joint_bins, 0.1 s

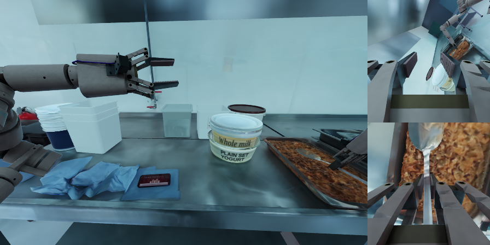R joints 52 9 -24 -72 98 98 1, 471 -619 110, 34 3 -94, 11 -99 0, 12. L joints -11 67 -52 -111 -61 56 16, 378 32 466, 30 -95 4, -43 -18 -88, 50. Torso joints 0. Base. Head 0 19. Camera 44 1 452, 94 1 -33, 0 -100 -1

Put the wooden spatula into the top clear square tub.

128 129 129 128 128 128 128 0 128 128 128 128 128 128 128 157 128 128 128 128 128 128
